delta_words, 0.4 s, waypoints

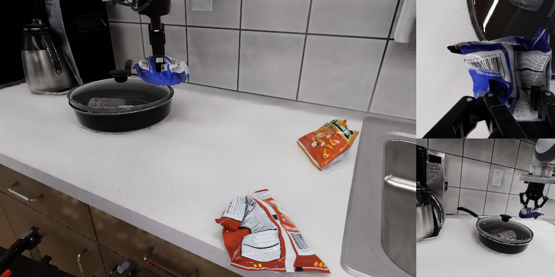R -117 169 688, 1 100 -2, -17 2 99, 39. Camera 323, 0 47 88, 100 1 0

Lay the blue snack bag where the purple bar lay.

R left 155 up 25 near 83 tipaway 1 cw 13 open 1
